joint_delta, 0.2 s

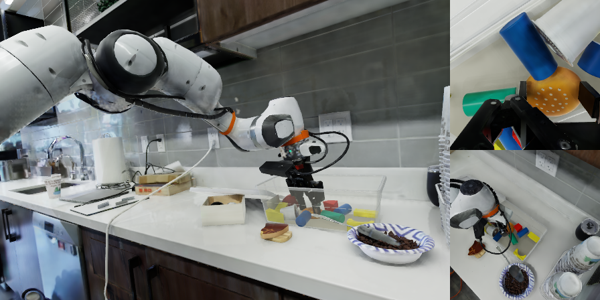R joints -9 52 -11 -70 6 133 12, 768 -240 25, 16 -11 -98, 52 86 -1, 61. Camera 0 -520 279, 80 60 -6, 59 -80 -10

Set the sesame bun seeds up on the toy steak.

R500515498524501500512507
